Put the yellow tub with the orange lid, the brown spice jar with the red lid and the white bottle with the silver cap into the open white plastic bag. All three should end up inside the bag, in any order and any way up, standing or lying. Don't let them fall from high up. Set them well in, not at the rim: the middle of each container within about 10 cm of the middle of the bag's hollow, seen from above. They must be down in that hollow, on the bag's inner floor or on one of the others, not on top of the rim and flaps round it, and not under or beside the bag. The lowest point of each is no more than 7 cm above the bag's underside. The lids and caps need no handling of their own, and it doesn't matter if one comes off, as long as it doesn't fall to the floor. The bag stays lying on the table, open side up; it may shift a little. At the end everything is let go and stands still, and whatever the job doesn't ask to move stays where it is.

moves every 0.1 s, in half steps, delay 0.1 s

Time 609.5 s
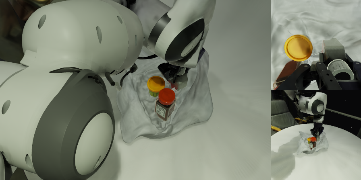C561 R530714379498600501583501556034e469594292

R513496515504504496490
R513496515504504496490
R513496515504504496490
R513496515504504496490
R513496515502504496490
R511496511502504496490
R508498507
R506498504
R504496500
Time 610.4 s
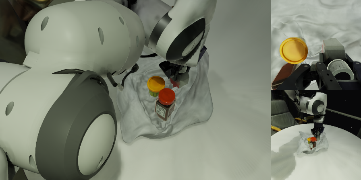C561 R531714381499600502584499555034e469595292

R504498498
R502498496
R502496496
R502496496
R502496496
R502496496
R502496496
R502498496
R502498496
R500498498
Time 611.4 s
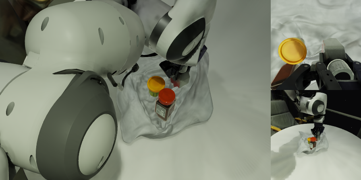C561 R532714381500600502584499554034e469596293

R500496498
hold
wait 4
R498498498500500500516
R498498498500500500516
R498498498500500500516
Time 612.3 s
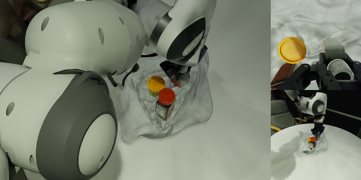C561 R532714381500600502584499554037e469596293

R498498498500500500509
hold
hold
hold
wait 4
R498474498
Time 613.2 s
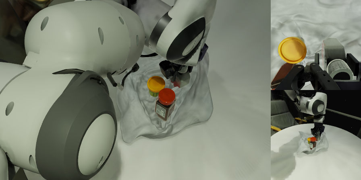C561 R532714381500600502584499554049e469595292

R500448498
R498406496500500500506
R495374492498500502506
R487358479496500504531
R480354469496500506525
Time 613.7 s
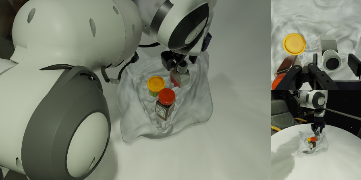C561 R533702382501600503584497554055e468589290

R475374462496500504528
R475396460498500504515
R478428465
R482452471
R489476483
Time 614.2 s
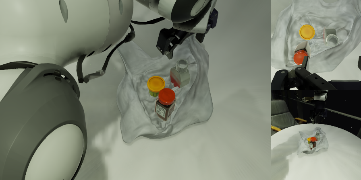C561 R530678376499600502584499554084e464575282

R493492490
R496502496
R498504498
hold
hold
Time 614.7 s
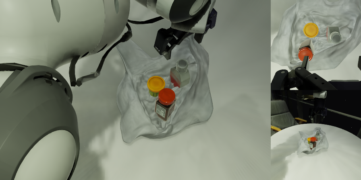C561 R528677374499600502584500554084e463572280

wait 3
R502500504
R502498504
R502498504
R502500504
R502500504
R502502504
R502504502
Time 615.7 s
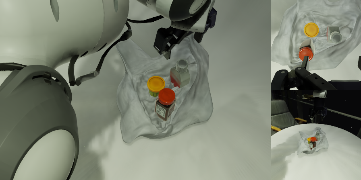C561 R528676374499600501584500554084e463572280

R502504502
R504504502
R504504502
R502502502
hold
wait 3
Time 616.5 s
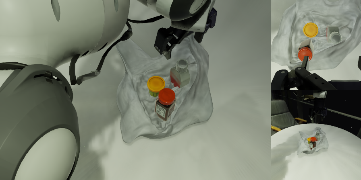C561 R529677375499600501584500554084e463573281

hold
hold
hold
hold
hold
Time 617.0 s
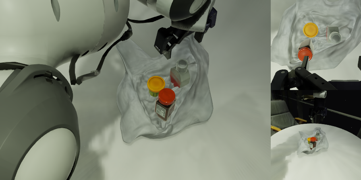C561 R529676375499600501584500554084e463573281

hold
hold
hold
hold
hold
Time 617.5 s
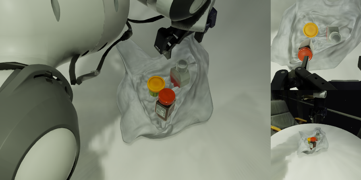C561 R529676375499600501584500554084e463573281

done
